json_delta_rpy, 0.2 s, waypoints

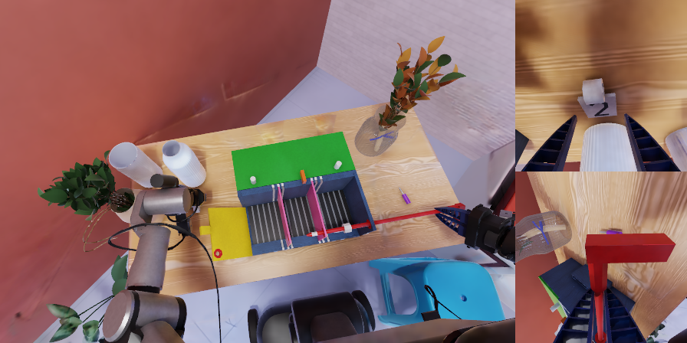R 257 -381 146, 65 30 -70, -73 1 -68, 12. L 488 366 37, 29 -3 -96, 10 99 0, 61. Camera 199 138 895, 37 -2 -93, -19 -98 -5

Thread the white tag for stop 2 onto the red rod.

{"right": {"position": {"x": 0.0, "y": -0.1, "z": 0.0}, "rotation": {"roll": 0.0, "pitch": 0.1, "yaw": 0.0}, "grip": 0.00}, "left": {"position": {"x": 0.3, "y": -0.1, "z": -6.6}, "rotation": {"roll": 0.0, "pitch": 0.0, "yaw": -0.1}, "grip": 0.61}}
